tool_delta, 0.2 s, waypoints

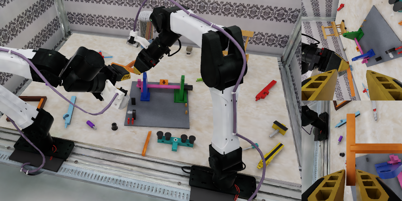R -49 560 720, -64 76 -9, 28 35 89, 14. L -87 527 611, 67 51 53, -42 86 -30, 45. Camera 755, 0 70 71, 100 1 0

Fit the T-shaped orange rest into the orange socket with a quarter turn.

R493469485510516485486 L500500500500500500499
